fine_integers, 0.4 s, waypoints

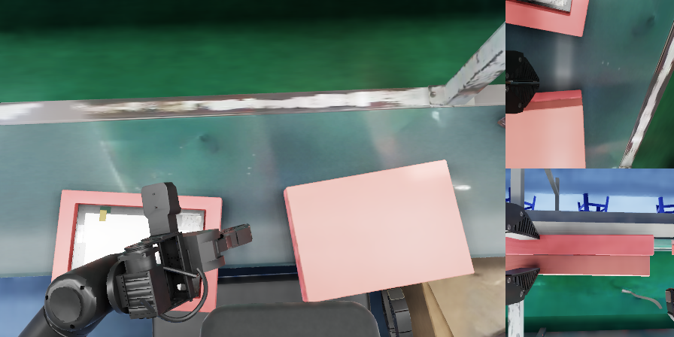R 108 -235 26, 99 12 0, 0 1 100, 37. L 225 33 111, 23 -50 -84, 4 -85 52, 2. Camera 161 19 1034, 19 -1 -98, -4 -100 0
10848,-23510,2580,11430,13032,12912,3717,22476,3280,11118,25840,1311,2857,207

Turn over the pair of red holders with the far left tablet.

11000,-23224,2624,11414,13129,13034,3914,22492,3308,11083,25834,1330,2801,296
